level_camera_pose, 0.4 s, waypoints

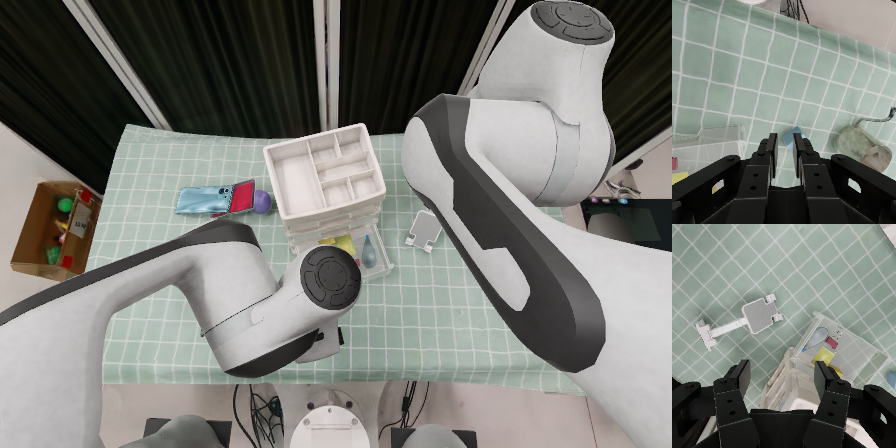R 185 542 284, -5 100 3, -69 -1 -73, 55. L -82 683 107, -25 97 5, -94 -23 -26, 15. Camera 848, 1 93 38, 100 -1 0
R546635321495600503431499427055 L480671277475597505406477474015

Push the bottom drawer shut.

R563634328499600499431499428055 L492684278473596501407474474015
